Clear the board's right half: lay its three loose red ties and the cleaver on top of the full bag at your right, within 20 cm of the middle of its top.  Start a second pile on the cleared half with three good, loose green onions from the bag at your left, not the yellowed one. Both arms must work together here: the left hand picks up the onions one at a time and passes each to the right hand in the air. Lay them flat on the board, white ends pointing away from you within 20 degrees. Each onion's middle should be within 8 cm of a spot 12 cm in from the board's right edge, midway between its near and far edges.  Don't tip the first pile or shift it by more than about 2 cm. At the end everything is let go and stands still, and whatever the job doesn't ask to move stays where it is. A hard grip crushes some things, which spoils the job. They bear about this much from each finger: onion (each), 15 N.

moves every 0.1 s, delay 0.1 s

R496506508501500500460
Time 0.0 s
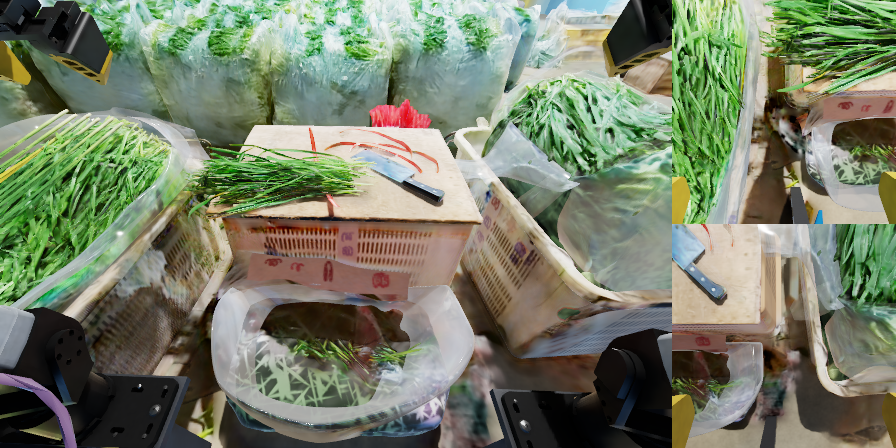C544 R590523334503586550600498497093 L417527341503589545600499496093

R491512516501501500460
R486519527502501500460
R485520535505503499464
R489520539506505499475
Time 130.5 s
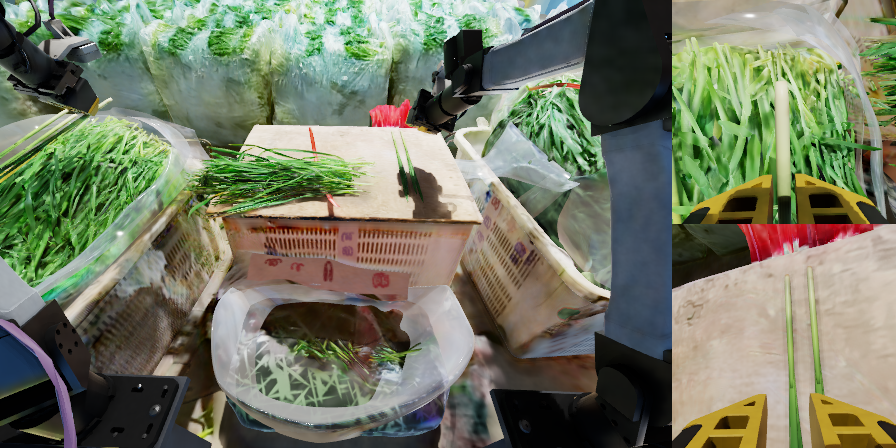C544 R550575418476565572593537496023 L385552384507587548597507475007

R488490487500500501507 L542491501500494499500
R490490487 L529493501500494499500
R486482483 L529492502500494498500
R484476479503501502500 L532492503500494497500
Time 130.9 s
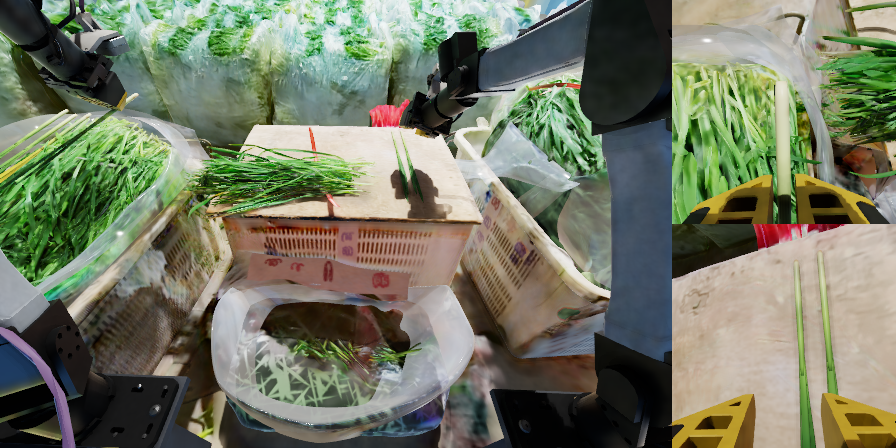C544 R546576415474567570592539497029 L398551384508588547597504476007

R481472474503501502500 L539493502500494496500
R485474481504502501500 L534493502500495497500
R484472482505502502500 L534492502500494496500
R484474479504503502500 L533492503500493496500
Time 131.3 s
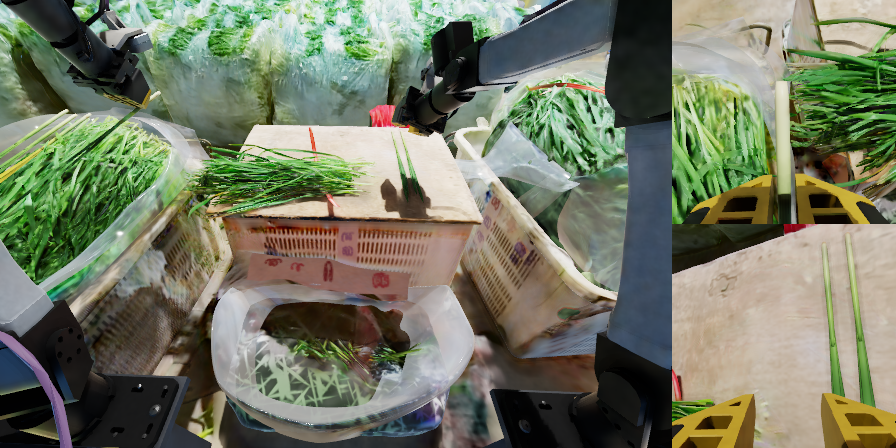C544 R539570408472566570591541499029 L410550385512588546597499477007

R481474474504503502500 L539493503500493495500
R485475482505503502500 L533493502500494496500
R485473482505503502500 L533493502500494496500
R486474481505503502500 L534493502500493496500
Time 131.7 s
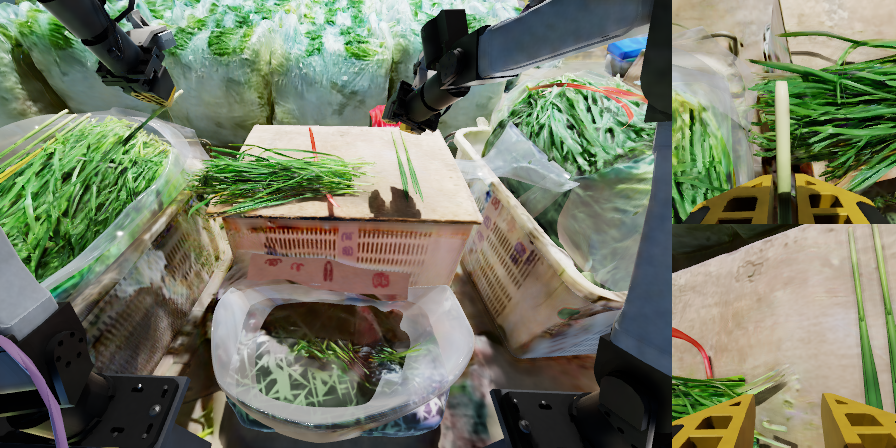C544 R532565400470565570590543499029 L421550386516588545598493479007

R482474475504503502500 L540493503500493495500
R485477480504503502500 L533493503500495496500
R485476480504503502500 L532492504501494496500
R487478478503503502500 L533492505501493496500
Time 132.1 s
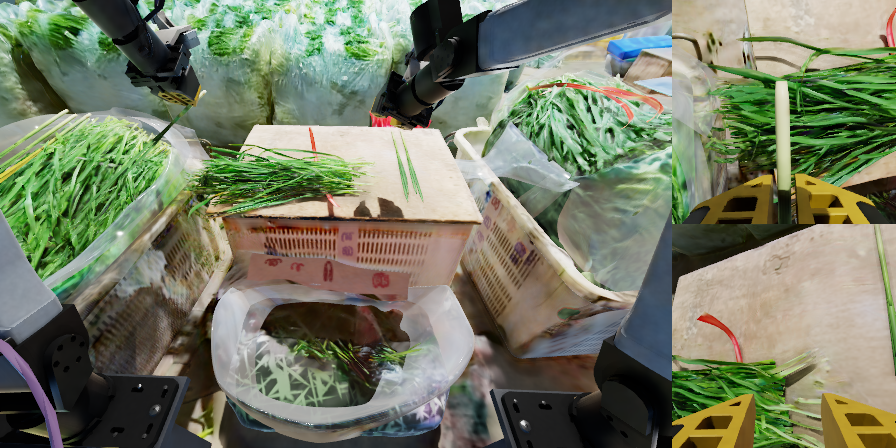C544 R525559394468562571589545501029 L433550386519588543598488481007

R484479474503503501500 L539491507501493495500
R487482478502503501500 L533491507501495496500
R486482479502503501500 L534491509502495496500
R486485478501504501500 L534493511501494496500
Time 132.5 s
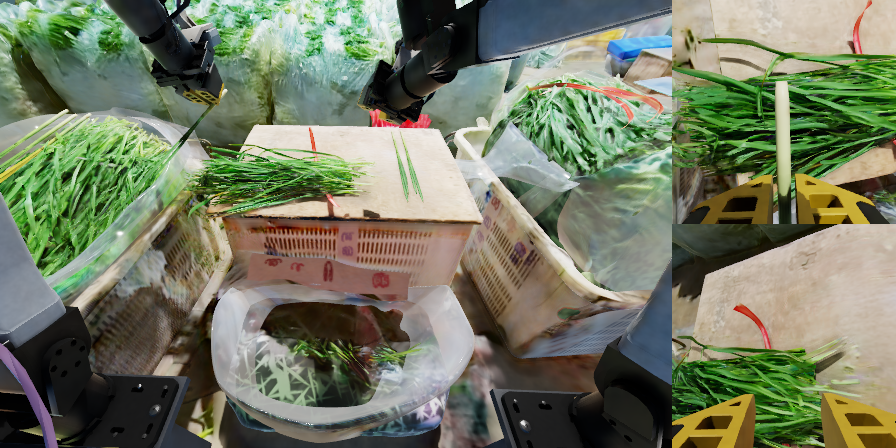C544 R517553388465559573588548503029 L445549385523588543597483484007

R482485474500504501500 L540496512500493495500
R487488478500504500500 L534499512500494496500
R486488480500504500500 L534503511498494496500
R484487483500505500500 L535504512498493496500
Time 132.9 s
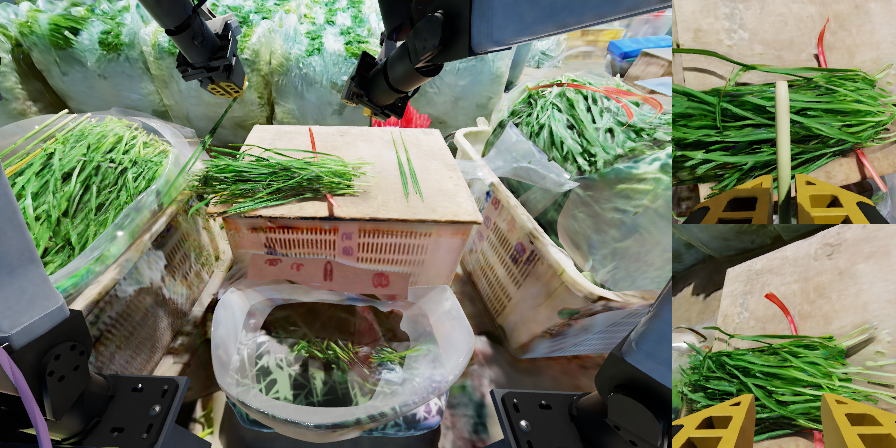C544 R509549381464558573587549504029 L456547386527586543596478486007

R478484481501504500500 L541502513499493495500
R482482486502504501500 L534503509498495496500
R482479491503504501500 L533503509498495496500
R485481495503505501500 L529503511499494497500
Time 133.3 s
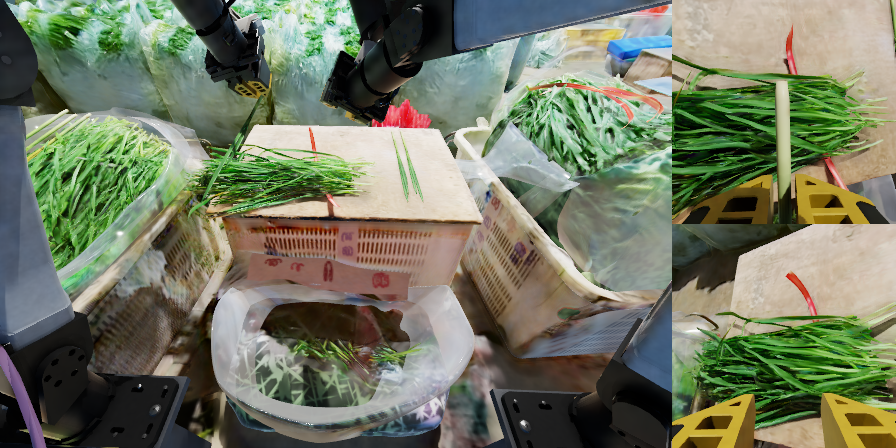C544 R500548375463559572586550504029 L468546388530585543595473488007

R483482496502505501500 L530504510498494497500
R483489495501504500500 L529506507498495497500
R488497497500504498500 L523506506498496498500
R492506500499505497500 L517506506498495499500
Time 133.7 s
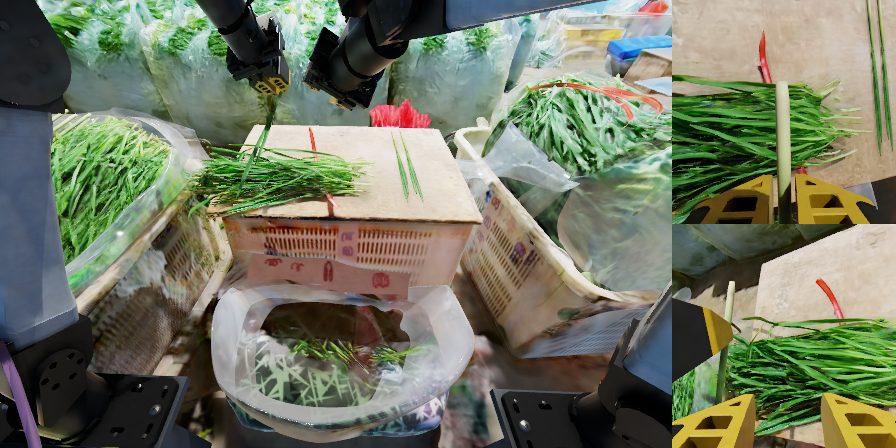C544 R493539373460554574584554506029 L476546388533584542594468490007

R493510502498504496500 L514504508499496499500
R493509502499504497500 L514505506499496500500
R493506502499504497500 L513506505498497500500
R494505502500503497500 L513507505498497500500
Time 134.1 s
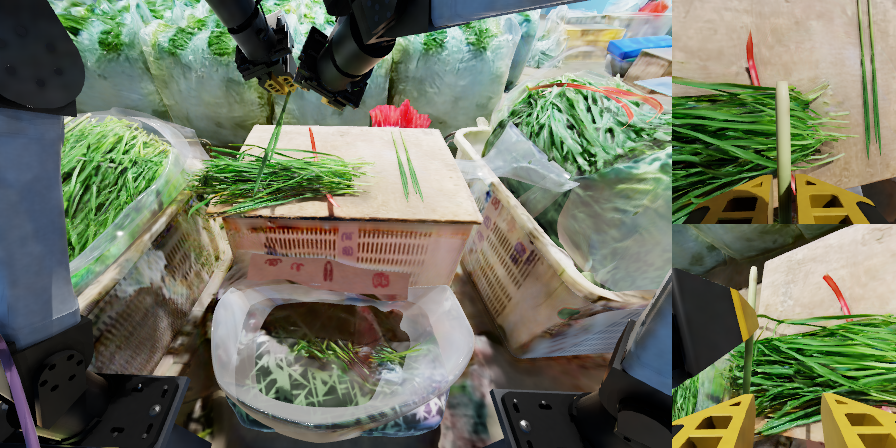C544 R490540372462555574585553505029 L480545389535583543594466491007

R493504502500503498500 L512507505498497501500
R494505502500503497500 L511509503498497501500
R496506503499503497500 L509508503498497501500
R499507503499503497500 L506508503498497502500
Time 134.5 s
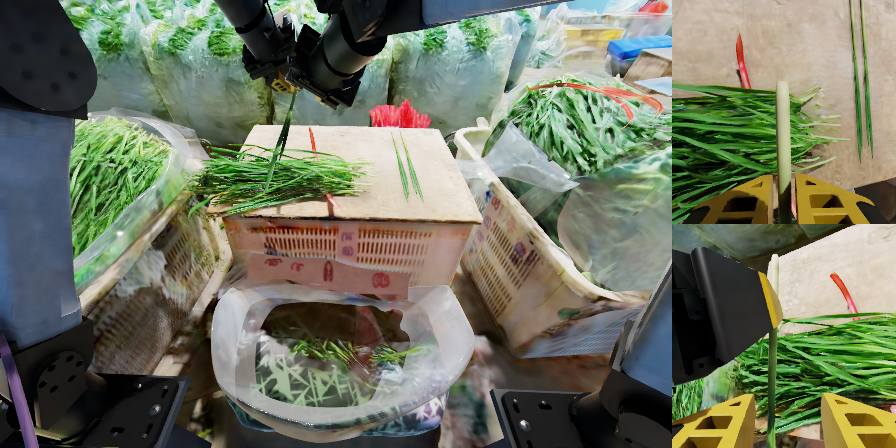C544 R488539372461554574584553505029 L482545390536583543593464492007

R501508503499503497500 L504508504498497502500
R502508503499503497500 L503508504498498502500
R502508503500503497500 L503509503498498502500
R502508504500503497500 L503509502498498502500
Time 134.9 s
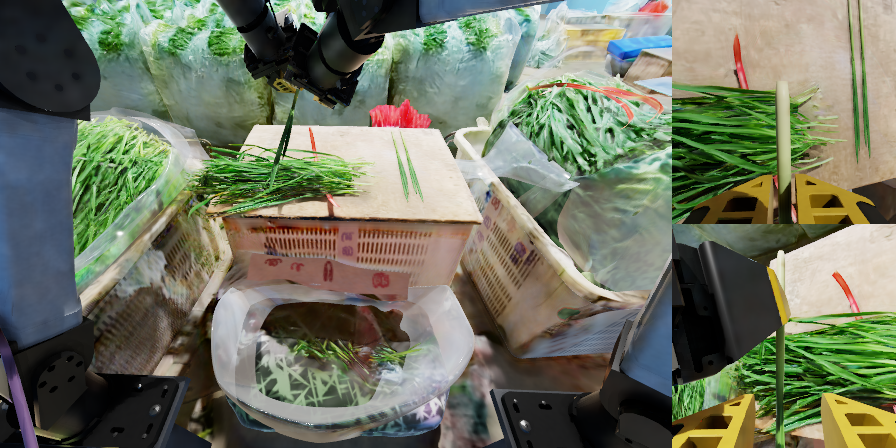C544 R488539372462555574584553504030 L483545390535583543593464493007

R501507503500503497500 L503509501498498502500
R500505502 L502505501
hold
R500498500
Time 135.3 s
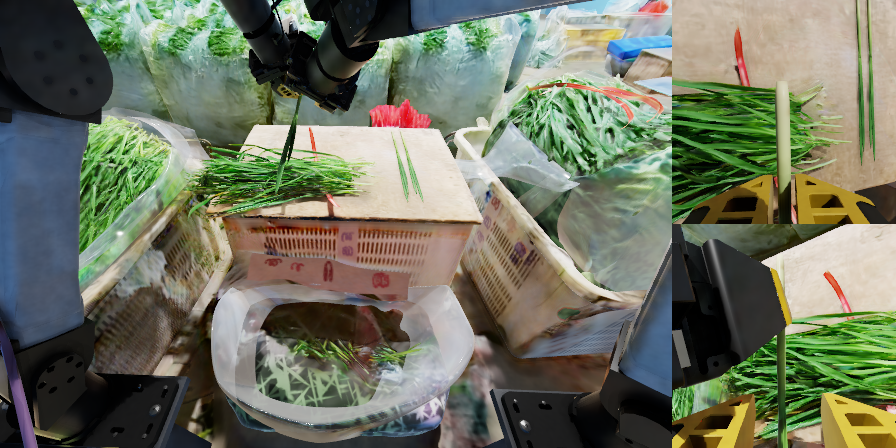C544 R488542373465556575586551502030 L484547391533584542594466495007

R500497500
R500498500
hold
hold
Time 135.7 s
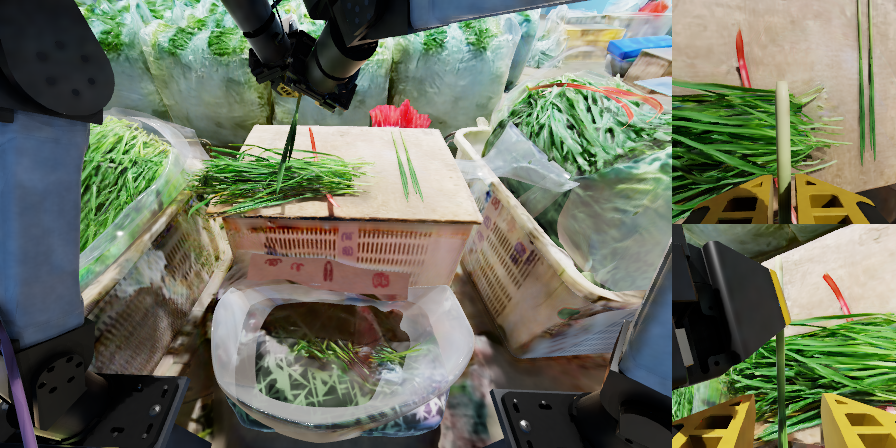C544 R488541373465556575586551502030 L483547391533584542594466495007

hold
R495506505
R491511509
R490513510
R489514510
R489509509
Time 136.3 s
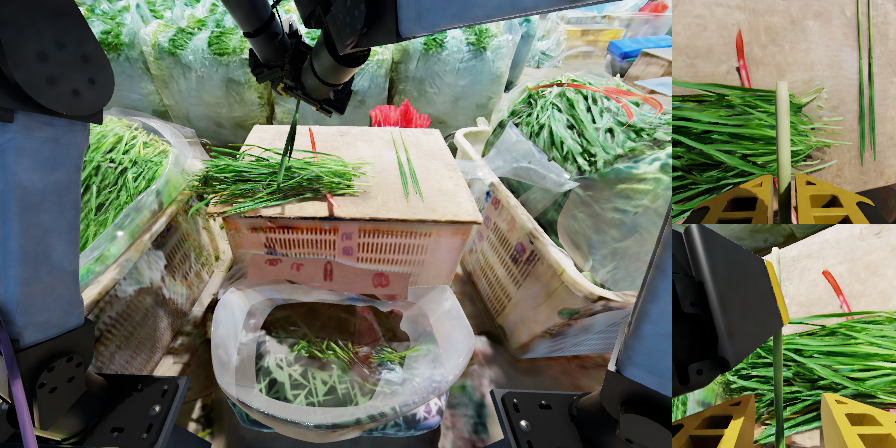C544 R486546375467558574587549501030 L483547391533584542594466495007

R489503509502499503500
R490501508502499503500
R490500508503500504500
R489500507503499504500
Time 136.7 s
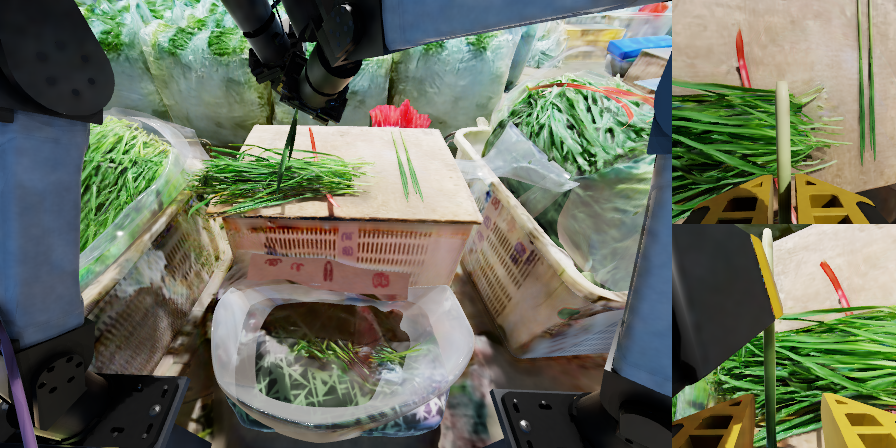C544 R485549376467559574588548500030 L483547391533584542594466495007

R489502506503499504500
R489502505503499503500
R491500505503500504500
R493498504503500503500
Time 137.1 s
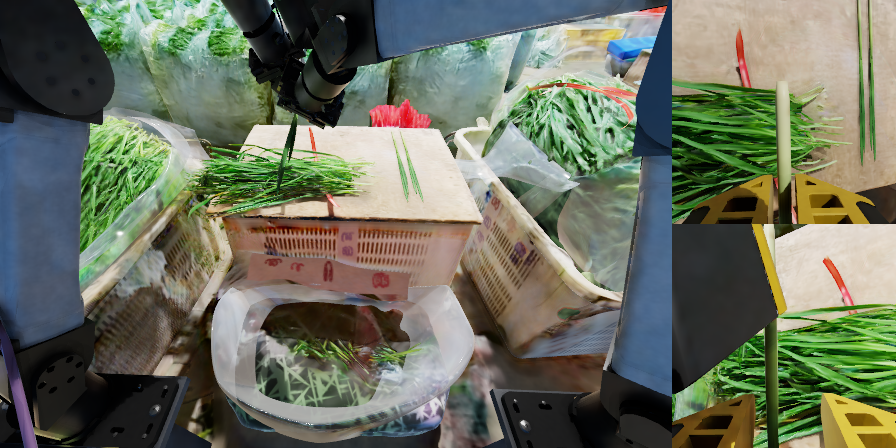C544 R483551376467559573587548501030 L483547391533584542594466495007

R494496505503500503500
R495496505503500503500
R495496505503500503500
R495496505503500503500
R496497504503500503479
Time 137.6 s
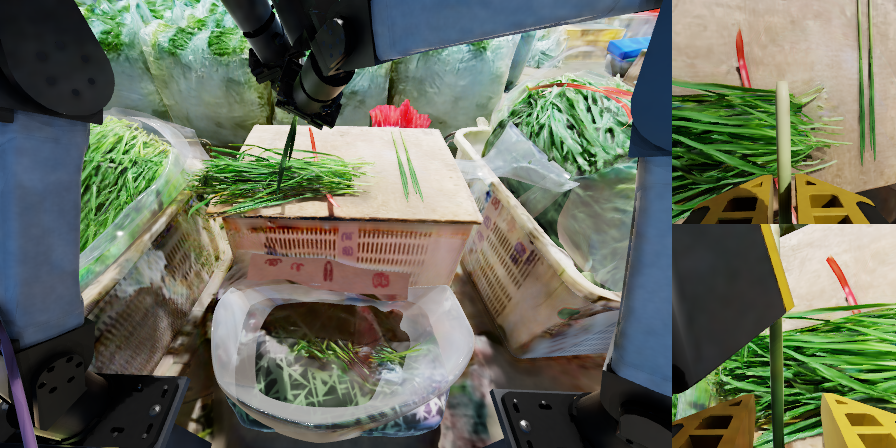C544 R482550377466558574587550501030 L483547391533584542594466495007

R497498503502500502479
R499499501501500501489
hold
hold
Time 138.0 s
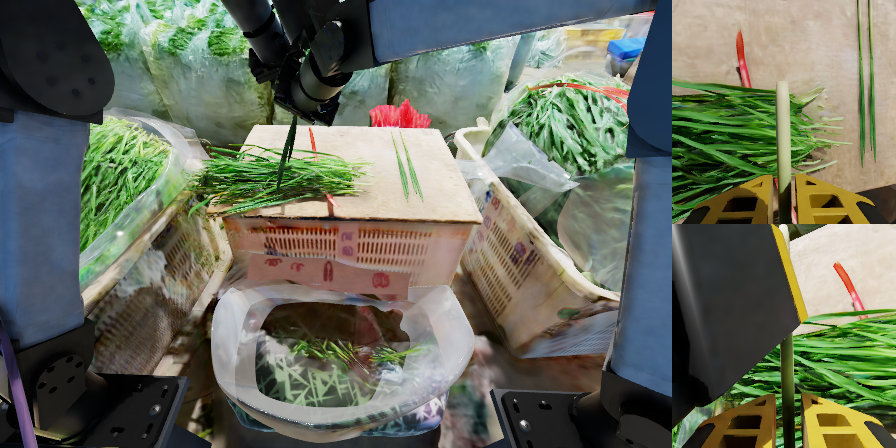C544 R482550377465556575586551502008 L483547391533584542594466495007

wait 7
L500500500500500500511
L500500500500500500511
R501503499 L500500500500500500507
R502505498
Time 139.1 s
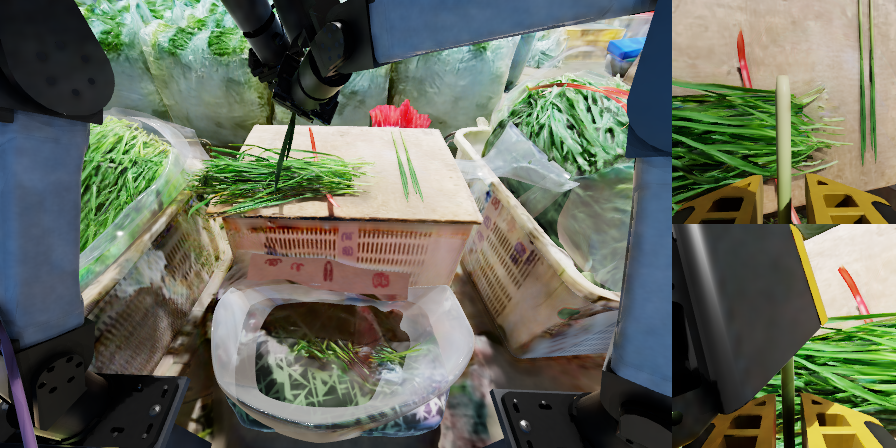C544 R481549378464554576585552503008 L483547391533584542594466495017

R503505498
R502505498
R502504498
R502504498
R502504498 L495490498
R502504498 L490480497
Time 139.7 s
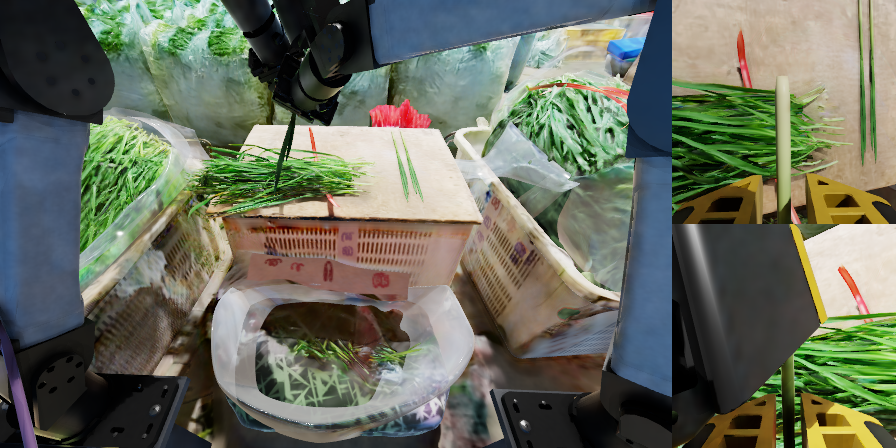C544 R481549378464554576585552503008 L483547391533585542594466495017

R502504498 L480473493
R502503499 L470474489
R501502499 L466484486497501501500
R509502502 L463483480
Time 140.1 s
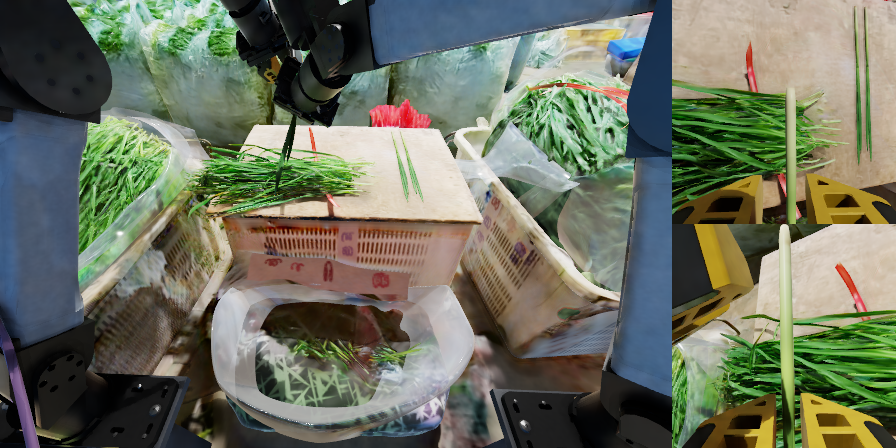C544 R481550378465556575586551502008 L476542391531585543594467498017

R516501504 L463477476501504499500
R521500506 L463475472502504499500
R531492512 L462477474503504499500
R539482517504499504500 L463482476502504499500
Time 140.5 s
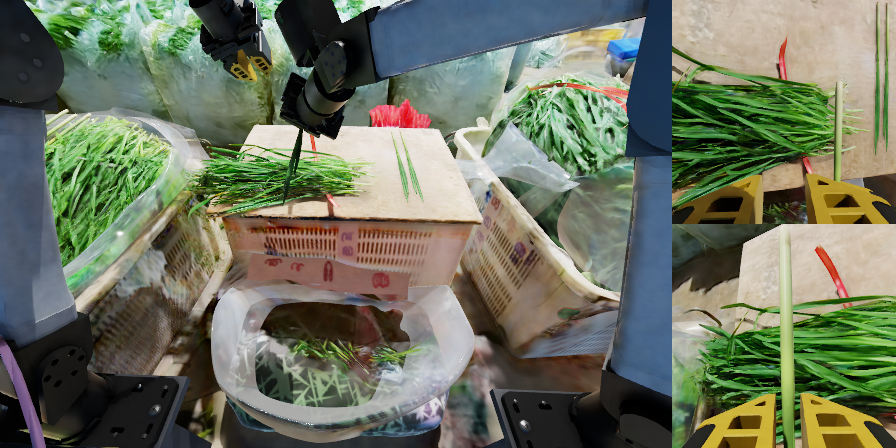C544 R487559377469562572588547498008 L463537386530585543594467498017

R539474518506498506500 L467488477501505499500
R536466520508496508500 L473490480500505498500
R532466521509495508500 L480491480500505498500
R531470521509494508500 L484490481500505498500
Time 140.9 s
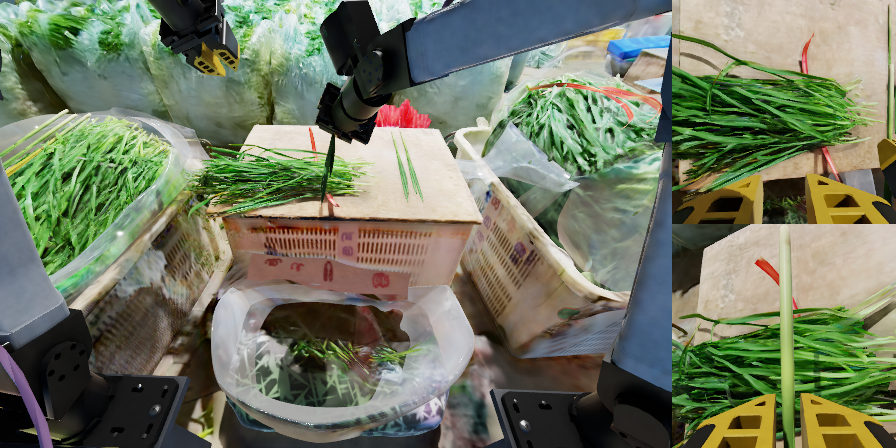C544 R502561382472564571589546494008 L452535383530585543594467498017

R532475523509494507500 L491492482500505498500
R531478524509494506500 L496492485501504498500
R530477525509494505500 L500493487501504498500
R516472519510494505500 L502493489501503498500
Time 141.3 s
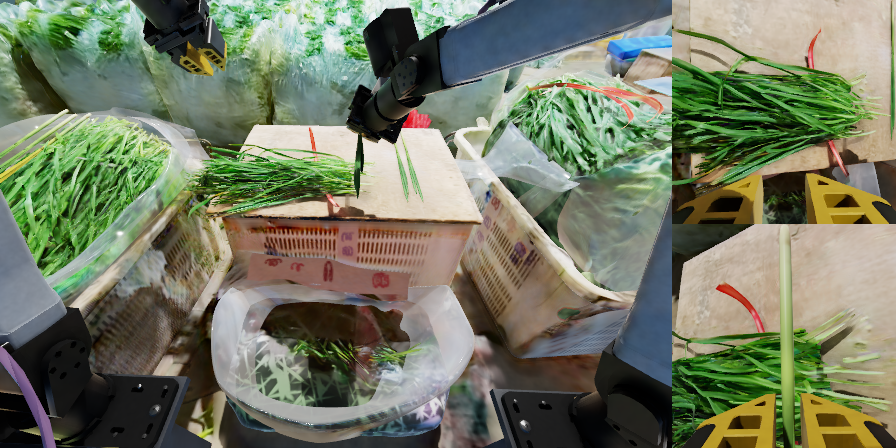C544 R515565388472565571588546493008 L450535381531585542594467497017

R515477520509494504500 L501492490501503499500
R517484522508494503500 L501493490501503499500
R525490528507495502500 L501493491
R530497533506496500500 L500496494
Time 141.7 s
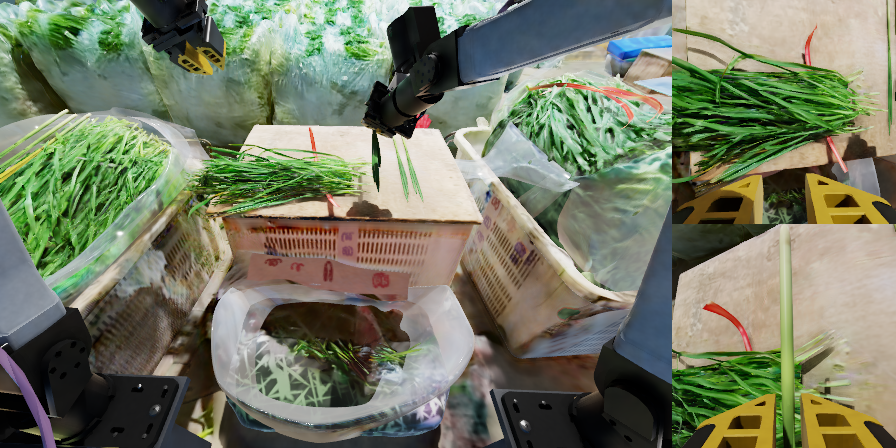C544 R523564393471563572588547494008 L450533379532584543594467495017

R528504536505496500500 L500499497
R523504537506495500500 L499503499
R511492530508494501500 L500503500
R511488532509494501500 L500502500
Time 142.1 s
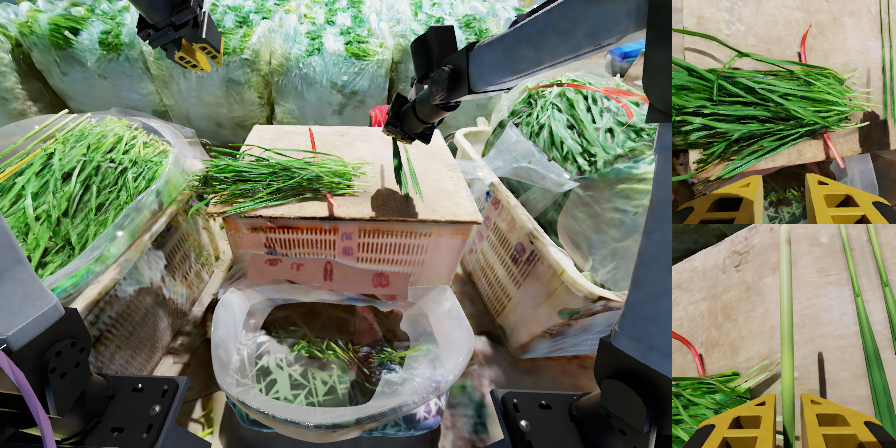C544 R534574399476568569590542491008 L450532378533584543594466494017

R513488536509494501500
R519493541509495501500
R516493532508496501500
R516496531507496501500
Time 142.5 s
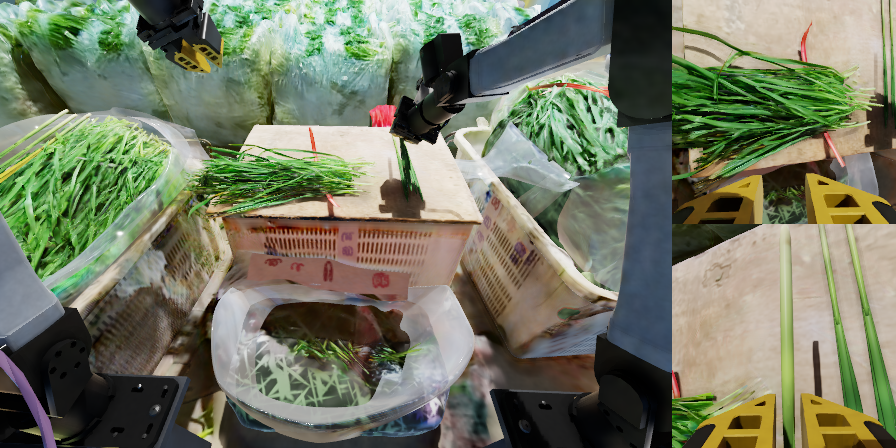C544 R540578406477568570591541491008 L450532378533584542594466494017

R515494535507495501500
R519496541508495500500
R517495531507496500500
R519500528505496500500
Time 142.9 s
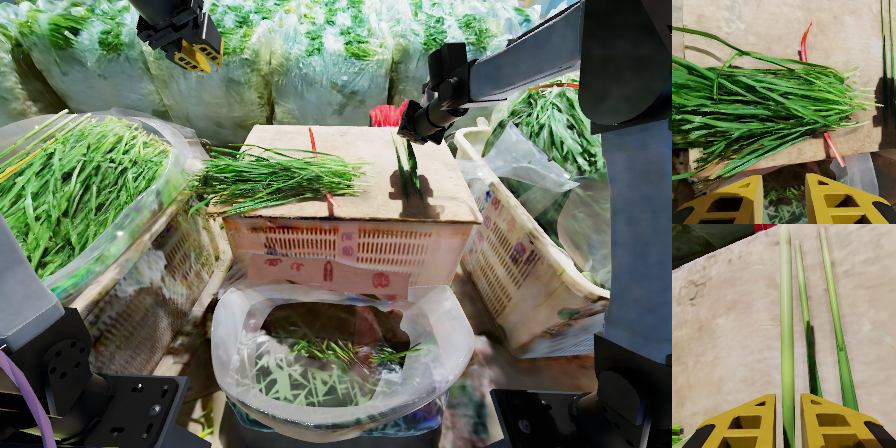C544 R546582414478567571592539491008 L450532378533584542594466494017

R518501530505495500500
R520502534505495499500
R521509529503496499500
R518511522502496499500
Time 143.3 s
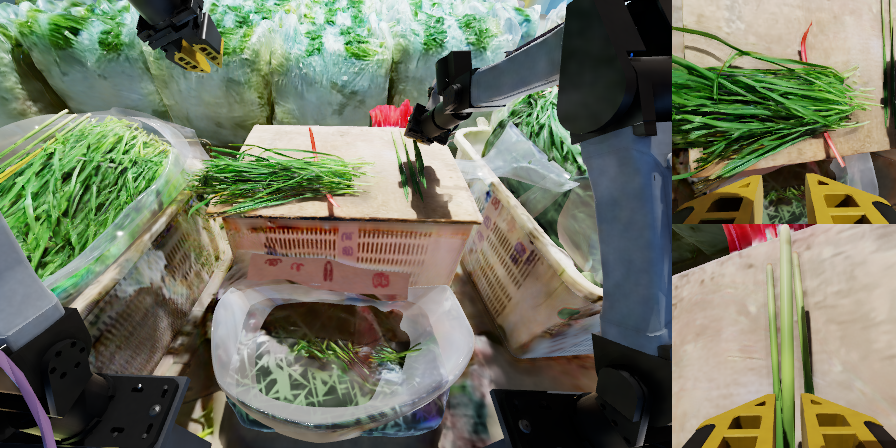C544 R552586422479567572592537492008 L450532378533584542594466494017

R512508517502496500500
R506505513502495500500
R504502512503495501500
R504501511504496502500
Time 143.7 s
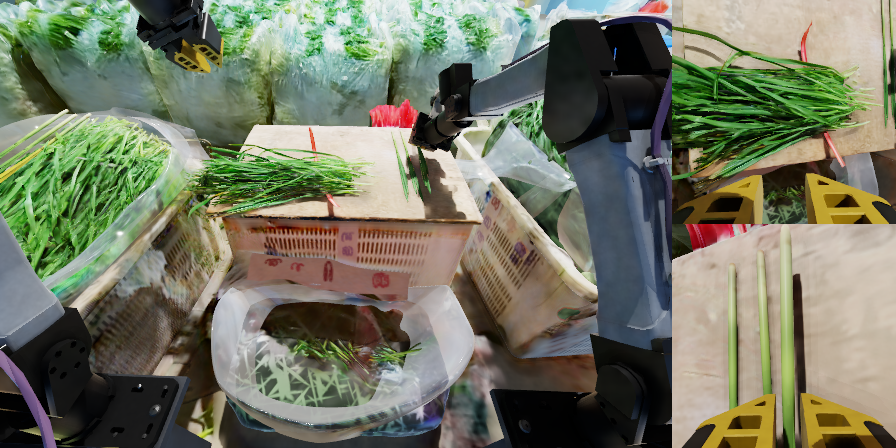C544 R555592425480569570593535492008 L450532378533584542594466494017

R504498510504496502500
R504497511505496502500
R503496511505496502500
R502497512506496502500
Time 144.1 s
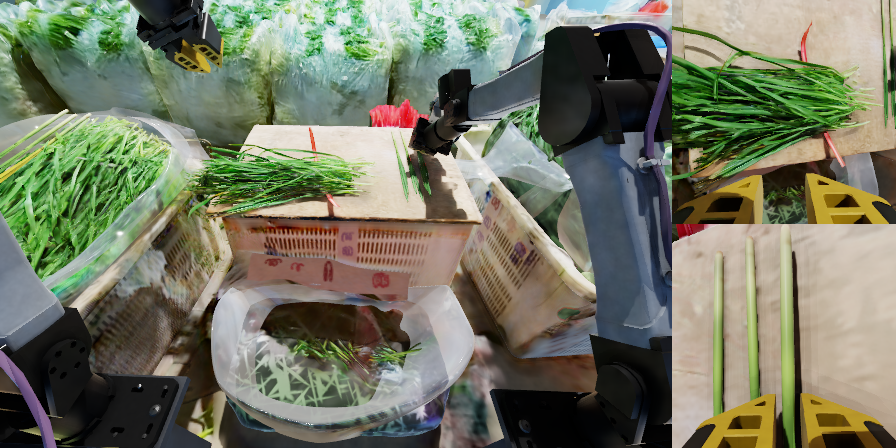C544 R556595424480570569593535491008 L450532378533584542594466494017

R502498512506497502500
R502498512506497503500
R502498512506497503500
R502498511506497502500
